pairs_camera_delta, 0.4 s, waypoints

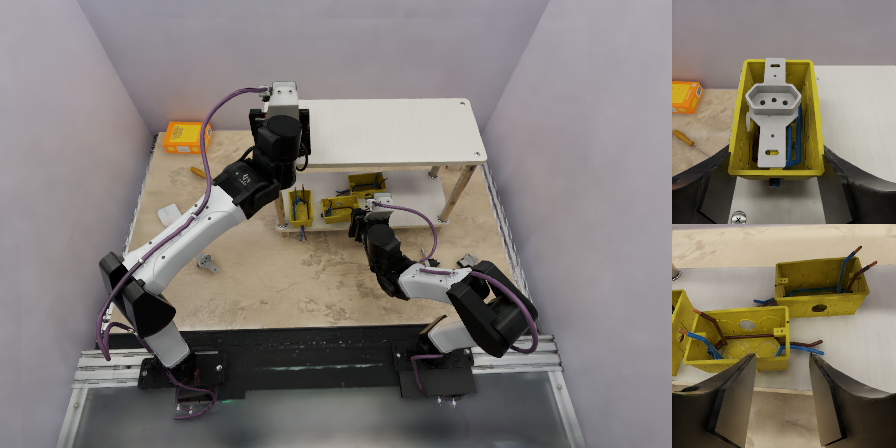R 70 -27 992, -17 -76 63, 98 -7 18, 45. L -113 -204 800, -7 -76 64, 100 -5 6, 60. Camera 983, 3 -50 -87

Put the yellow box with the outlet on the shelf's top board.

R: rotation rx=-0.1 ry=+0.1 rz=+0.0 grip=+1 | L: position x=+0 y=+4 z=+11 rotation rx=-0.6 ry=-0.5 rz=+0.3 grip=-41
